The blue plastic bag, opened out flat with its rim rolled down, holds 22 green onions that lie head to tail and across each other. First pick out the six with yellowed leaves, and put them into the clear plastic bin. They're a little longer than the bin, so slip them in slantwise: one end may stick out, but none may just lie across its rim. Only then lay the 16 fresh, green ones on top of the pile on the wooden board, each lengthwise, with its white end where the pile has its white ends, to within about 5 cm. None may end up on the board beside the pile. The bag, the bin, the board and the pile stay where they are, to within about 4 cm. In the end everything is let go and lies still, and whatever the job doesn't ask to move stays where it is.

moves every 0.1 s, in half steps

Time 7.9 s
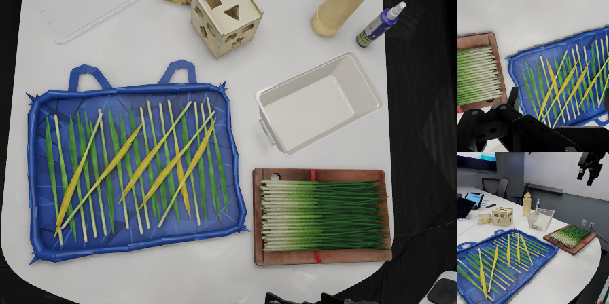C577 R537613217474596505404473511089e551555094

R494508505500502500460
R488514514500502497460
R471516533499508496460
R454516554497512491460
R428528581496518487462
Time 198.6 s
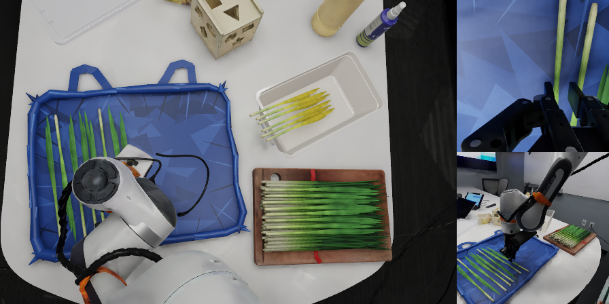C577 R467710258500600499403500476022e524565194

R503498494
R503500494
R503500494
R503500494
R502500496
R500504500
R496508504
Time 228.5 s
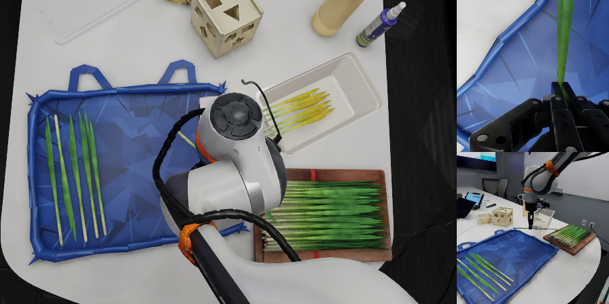C577 R518684275500600498438498422006e548552183

R677440411503440500495
R677458414504440502495
R677474417504440502495
R677496419504440502495
R672514424503440500495
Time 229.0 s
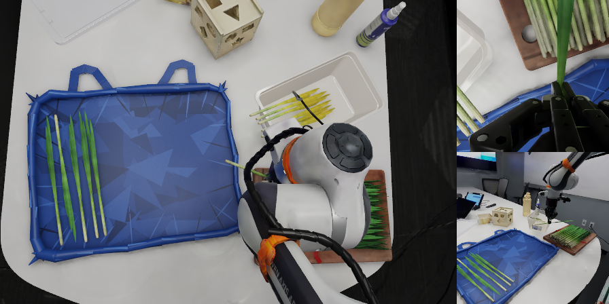C577 R554680265500600498469498405006e553546170

R659528430503444500495
R646536437504446502495
R613544449504454502495
R588552459504462502495
R548564472503472500495
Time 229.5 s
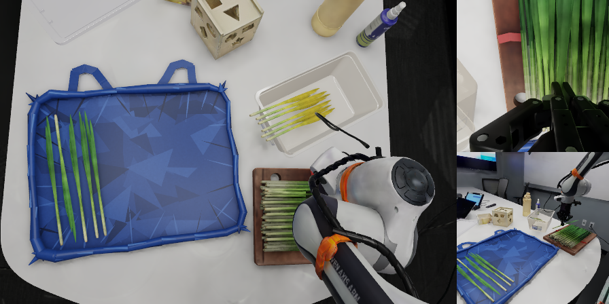C577 R580689256501600499494499400006e559546171

R522574482503480500495
R503566489503486500495
R496552493501490501495
R496528493501492501495
R499506496501492499494
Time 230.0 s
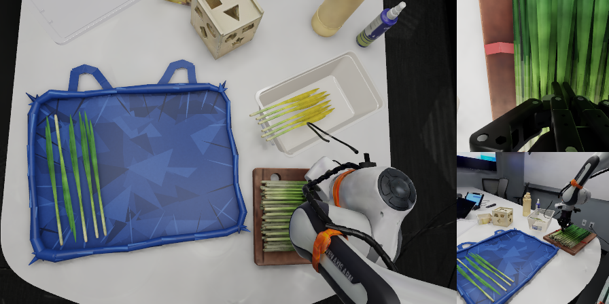C577 R582701254500600498499498400006e564550178

R501492499503494497494
R500486500503494497494
R500486500501494499494
R499486499
R499486499
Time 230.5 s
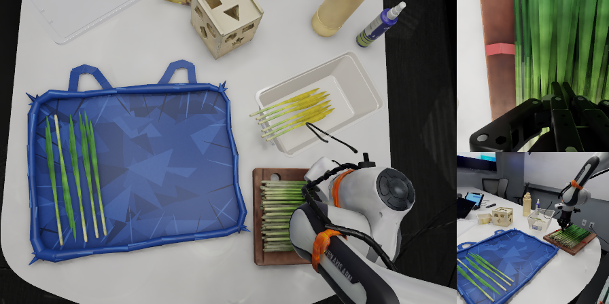C577 R582701255500600499501499400006e564551179

R497488497
R497488497
R496492496
R495496491
R495498489
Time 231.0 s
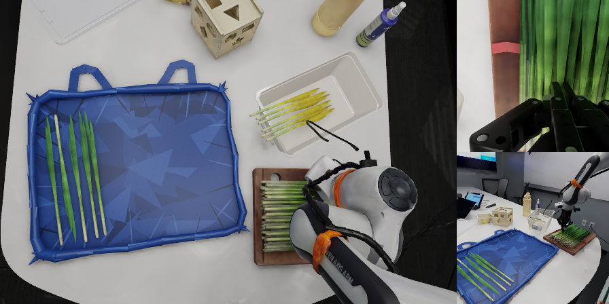C577 R582700255501600500502500400006e563550178

R496500490
R497500491
R500500494
hold
hold
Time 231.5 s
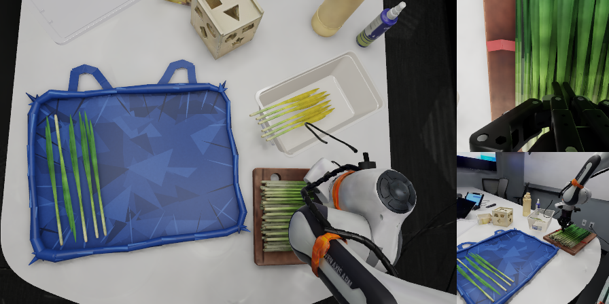C577 R582700254501600499502499400006e563550177

hold
hold
hold
hold
hold
R500500503501502501514
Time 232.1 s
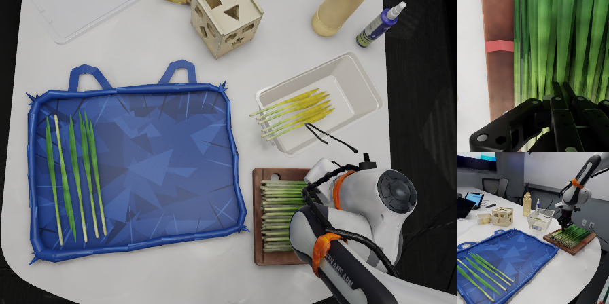C577 R582700254501600499502499400006e563550177

R500500503501502501513
R500488503501502501513
R500478503
R487456501500504500500
R476440501500506500500
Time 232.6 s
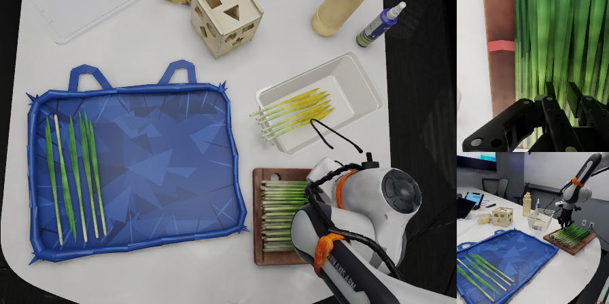C577 R582697254500600499501499400020e562549175

R439444502500516500500
R407454500501526499500
R363472497501540499500
R333484492500548500500
R316490491500554500500
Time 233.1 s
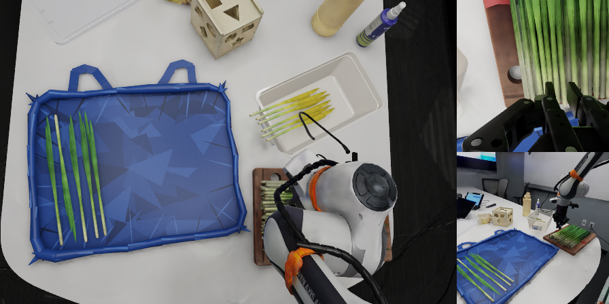C577 R562690255500600499484499401020e554545170

R314492491500558500500
R316492494501560499500
R318494495501560499500
R320500496501560499500
R322502500501560499500
